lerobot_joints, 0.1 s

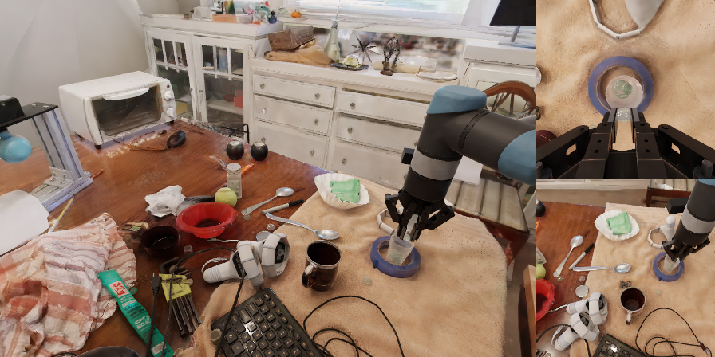R joints -210 -94 136 -133 -90 45, 381 -65 113, 0 0 -100, -97 -25 0, 15. Camera 377 503 552, 45 -71 -54, -84 -55 2
{"j1.pos": -210.0, "j2.pos": -93.7, "j3.pos": 136.1, "j4.pos": -132.6, "j5.pos": -90.0, "j6.pos": 45.2, "grip.pos": 17}

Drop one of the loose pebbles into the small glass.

{"j1.pos": -212.3, "j2.pos": -90.4, "j3.pos": 135.9, "j4.pos": -135.7, "j5.pos": -89.9, "j6.pos": 43.0, "grip.pos": 0}
